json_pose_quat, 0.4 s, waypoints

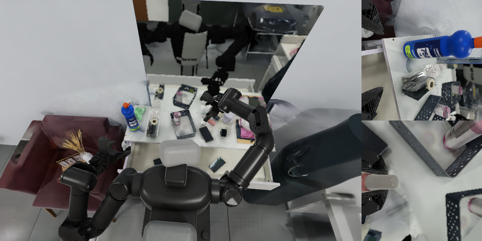R 551 -158 42, 15 32 -94, 91 -42 0, 27. L 272 340 128, 80 -21 -56, -25 -97 0, 92. Camera -194 -28 1129, 55 3 -84, 7 -100 1
{"right": {"position": [0.551, -0.158, 0.042], "rotation": [0.097, -0.828, -0.531, -0.152], "gripper": 0.027}, "left": {"position": [0.272, 0.340, 0.128], "rotation": [0.058, 0.875, -0.113, 0.467], "gripper": 0.092}}

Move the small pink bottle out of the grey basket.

{"right": {"position": [0.551, -0.155, 0.031], "rotation": [0.095, -0.829, -0.530, -0.148], "gripper": 0.015}}
